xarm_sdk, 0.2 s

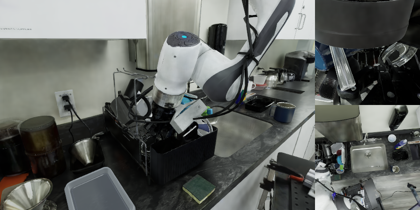R 561 136 143, 37 -20 -91, 11 98 -17, 9. Camera 246 554 446, 55 -76 -35, -81 -59 -1
arm.set_servo_cartesian([560.7, 135.9, 143.2, -169.2, 22.8, 178.0])
arm.set_gripper_position(89)

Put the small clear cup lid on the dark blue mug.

arm.set_servo_cartesian([552.9, 130.4, 174.5, -168.6, 27.0, 178.3])
arm.set_gripper_position(0)
